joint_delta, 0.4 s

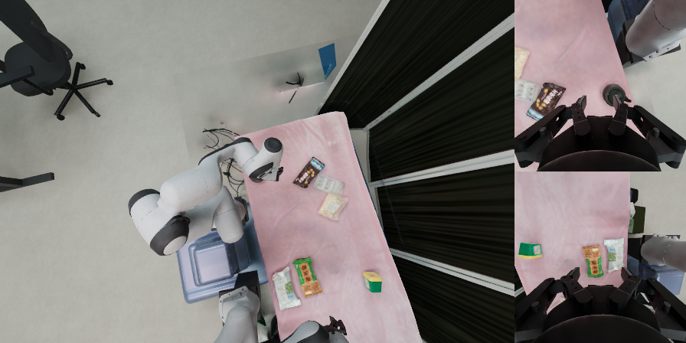R joints 0 -41 0 -154 0 112 45, 321 -249 314, -2 0 -100, -100 0 2, 85. L joints 13 -40 30 -167 15 123 87, 228 412 200, -4 -16 -99, -96 27 -1, 56. Camera 140 240 1273, 3 18 -98, 99 -17 0

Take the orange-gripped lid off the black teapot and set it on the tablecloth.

L517575581492542560608494
